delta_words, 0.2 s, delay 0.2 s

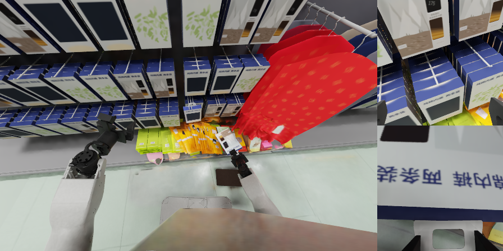R 371 913 306, 10 62 77, 79 -53 32, 41. L -288 443 304, 17 25 95, 96 17 -21, 89. Base. Camera 1099, 0 85 53, 100 0 0

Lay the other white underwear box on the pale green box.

R right 2 down 39 away 40 tipaway 2 cw 11 tipleft 13 close 31 L tipaway 0 B500500500
